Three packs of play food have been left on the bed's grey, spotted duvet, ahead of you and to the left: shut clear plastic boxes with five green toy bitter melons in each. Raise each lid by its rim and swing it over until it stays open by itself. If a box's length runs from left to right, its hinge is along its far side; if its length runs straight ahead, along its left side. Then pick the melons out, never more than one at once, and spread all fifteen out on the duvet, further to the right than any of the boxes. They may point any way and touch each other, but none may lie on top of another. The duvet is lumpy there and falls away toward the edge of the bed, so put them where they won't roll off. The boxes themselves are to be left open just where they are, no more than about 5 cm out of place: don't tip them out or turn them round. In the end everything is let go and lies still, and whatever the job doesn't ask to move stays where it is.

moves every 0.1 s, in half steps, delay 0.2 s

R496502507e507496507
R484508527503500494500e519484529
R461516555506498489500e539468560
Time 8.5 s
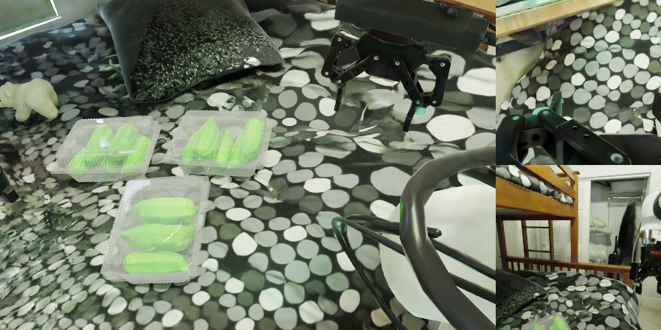C542 R529601376480597487410487541088e547510269

R429528585510496482500e552452603
R392542607513494479500e554442645
R353556618516494482500e537440682
R316570615519492485500e507448705
R289582599520490489500e472462709
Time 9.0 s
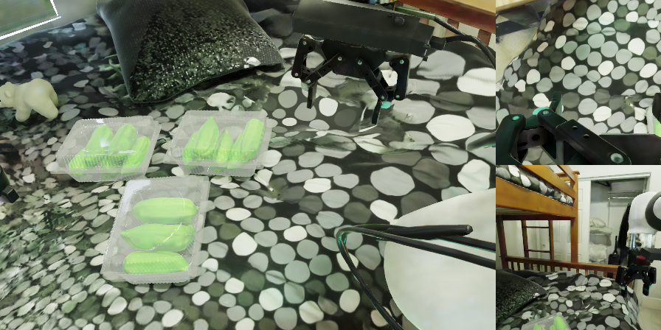C542 R518605387488599495408491537088e552505279

R277586575521488493500e439478696
R286586549520488497500e420494667
R317574530514490500500e417504630
R371554519510494502500e434508590
R430528520506498500500e458508555
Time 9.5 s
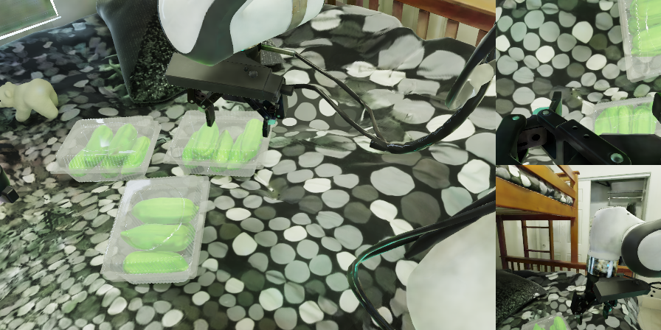C542 R480619399493599509404490527088e549499309

R473508524
R494496523
R500492517
R500494511
R497496508
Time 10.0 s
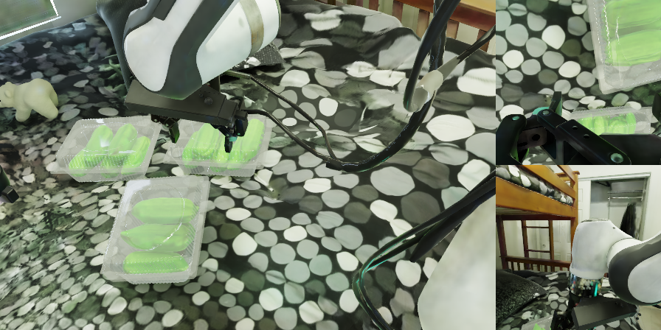C542 R467625400492599511404490524088e542500319

R497496506
R499498504
hold
hold
hold
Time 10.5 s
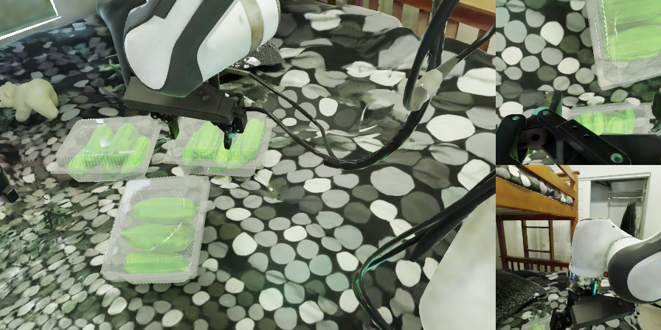C542 R467624401492599512404489525088e542500319

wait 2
R493502504e496502504
R479500515501498499500e484504515
R453500532506496497500e467510532
R426504550507494496500e444518552
R396510565507494493500e421528571
R369520577509492492500e400542586
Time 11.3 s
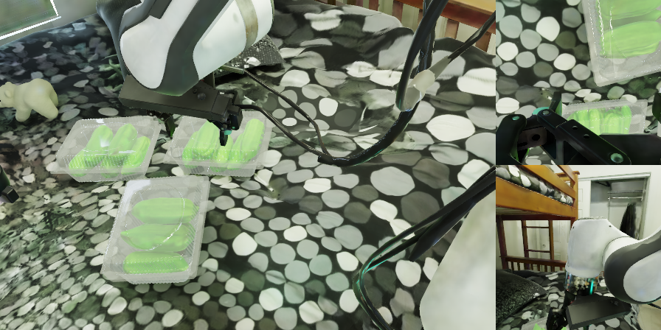C542 R464623404493599514403489524088e539501321

R349534586511490489500e381560596
R335548588513490487500e368576600
R328560587514490486500e360594597
R326570582514492486500e359610590
R328578575516492485500e360624580
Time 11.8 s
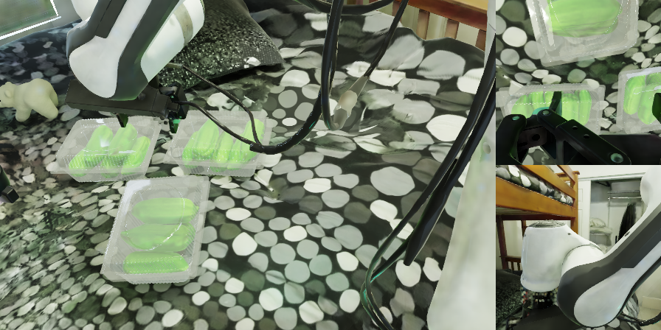C542 R440626417495597523402491516088e523509334

R334582567517494486500e367634567
R345584559517496489500e378640555
R359582547519496490500e393638542
R379576539517498492500e410632531
R402566531516498493500e426618522
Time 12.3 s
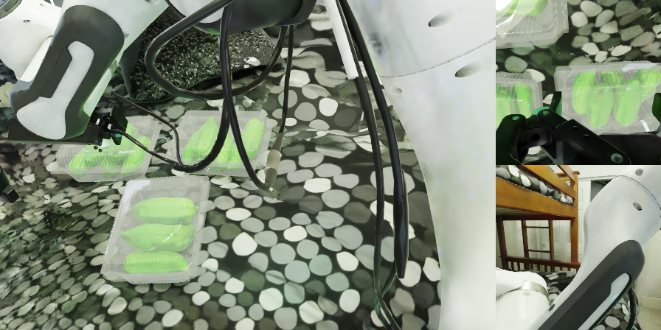C542 R412639427498594534401494509088e502526345

R425550526511500495500e445598515
R450532520507502496500e463570511
R476514518504502496500e480544508
R493502515
R503496511
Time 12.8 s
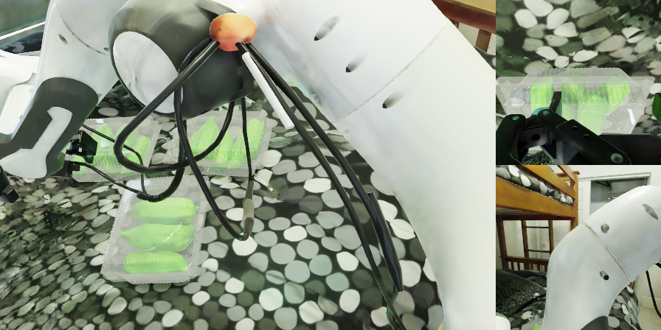C542 R392652430498590543400495505088e489546349

R507494507499504496500
R510496504499504496500
R511498503497504494500
R510500502
R504500499
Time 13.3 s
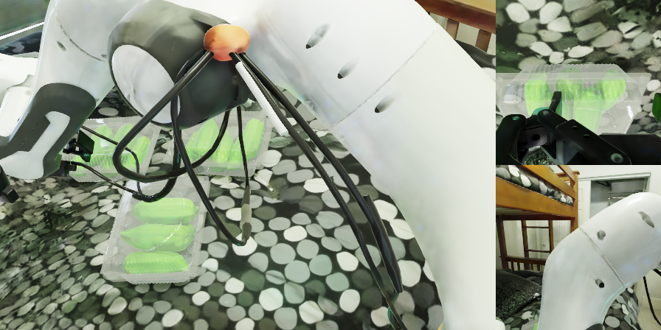C542 R391652432499590544400496506088e488548349

hold
R499502496
R499502496
hold
hold
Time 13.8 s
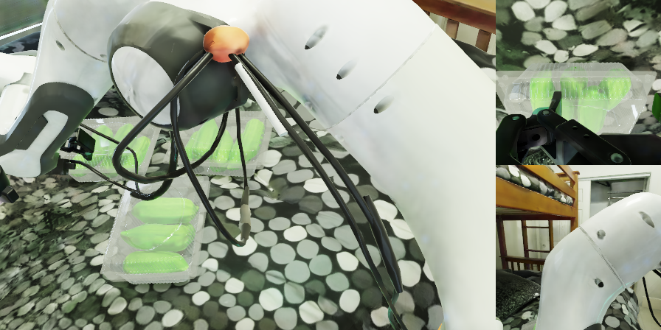C542 R392652432501590544400498507088e487548349

hold
hold
hold
hold
hold
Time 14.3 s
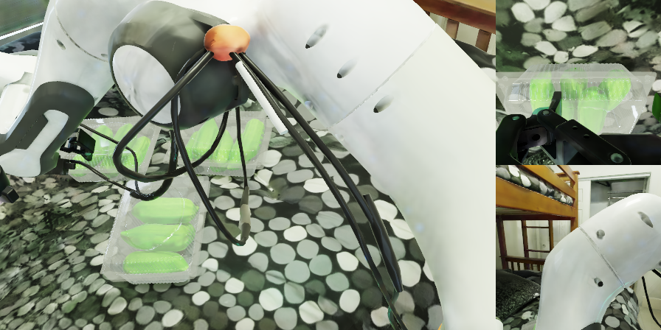C542 R392652432501590544400498507088e488549350

hold
hold
hold
R514516500503498500460
R527532499507498499460
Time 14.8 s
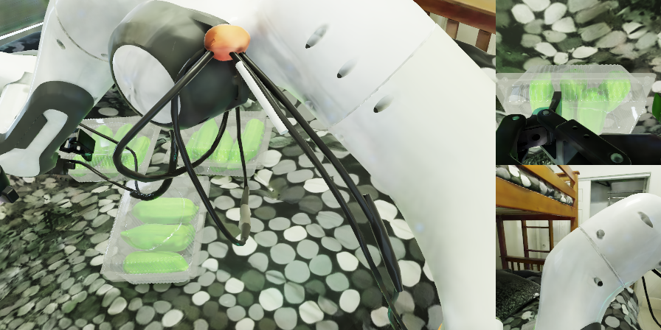C542 R392652432501590543400498507088e488549350

R538548499510498499460
R542556501514496500460
R531542500513498502460
R523538497511500503460
R514532497511500503460
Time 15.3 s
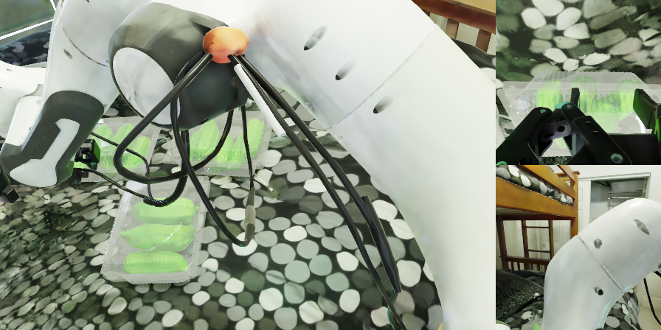C542 R396658432503590544400500506052e488549350

R508528500510500504462
R506526500510500504472
R504524501507500504481
R503520503507500504490
R501518504507500504500
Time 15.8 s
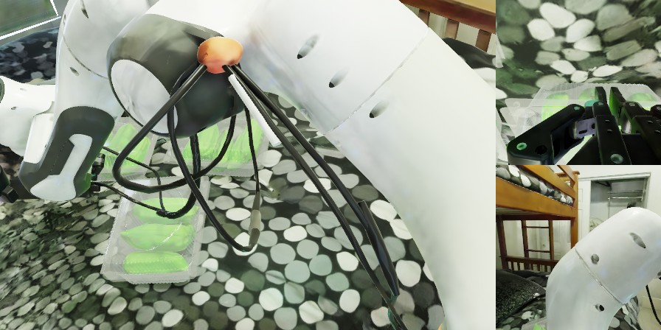C542 R399665431503589546400501506006e487550349

R499518504508500506500
R497518506508500506500
R497518506508500506500
R496512504508498506500
R494506506508498506500
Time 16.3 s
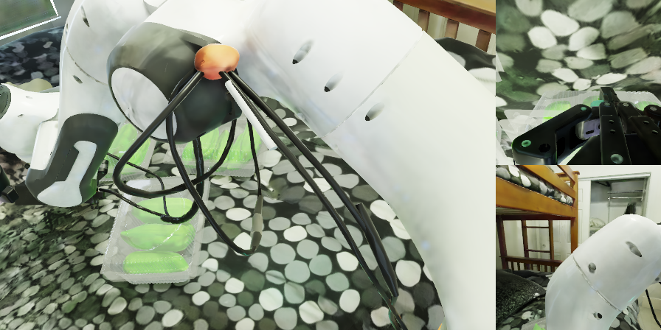C542 R400668431503589546400501506000e486552350

R494500506508500506500
R494498506507500504500
R494498506508500503500
R494498506508500503500
R494500503507500504500
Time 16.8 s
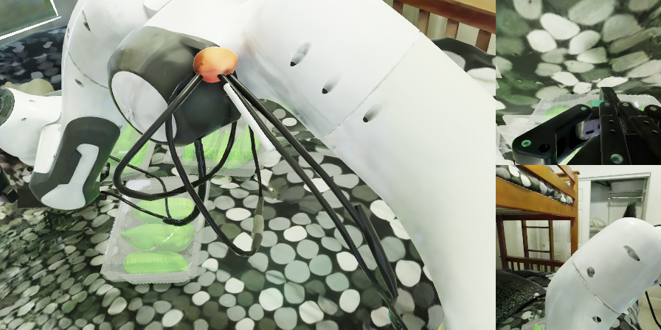C542 R400670431503589546400501505000e486553350

hold
hold
R504502499
R506500497
R504498499
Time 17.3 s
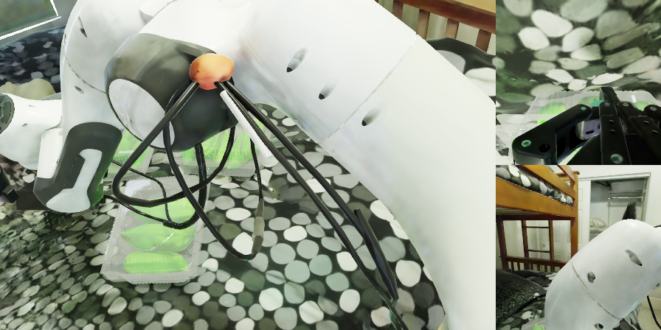C542 R399670432501587549400498505000e485553349

R503498497
R503496497
R503496497
R504494501506500497500
R506492506513500496500
R506492509511502497500
R504496510507502499500
